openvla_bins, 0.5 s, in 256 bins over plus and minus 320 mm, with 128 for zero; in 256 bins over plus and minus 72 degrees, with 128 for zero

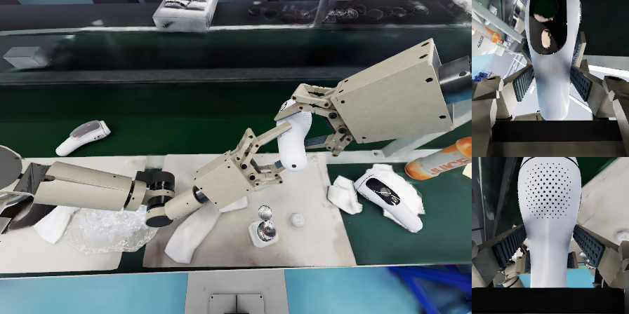R 105 -50 307, -50 10 86, 67 67 31, 67. L 97 -27 276, 83 -51 -22, -55 -73 -42, 52. Base. Head 0 63. Camera 527, 0 -46 -89

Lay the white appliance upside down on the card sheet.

130 129 128 127 134 125 88 129 129 128 126 133 125 157 128 128 128 128 128
